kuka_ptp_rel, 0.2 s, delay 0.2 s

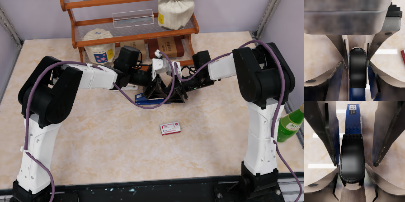R joints 11 122 68 -12 -65 -64, 374 -91 24, -1 93 -38, 100 0 -3, 34. L joints -34 128 82 9 50 29, 379 -85 60, 0 -92 -39, -100 -1 2, 44. Camera -128 -8 745, 56 -3 -83, -6 -100 0

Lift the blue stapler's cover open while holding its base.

R: PTP_REL {A1 -0.01, A2 0.00, A3 0.00, A4 0.08, A5 0.02, A6 0.26}
R: GRIP(0.0)
L: PTP_REL {A1 0.01, A2 -0.09, A3 -0.01, A4 -0.22, A5 -0.01, A6 0.08}
L: GRIP(25.3)
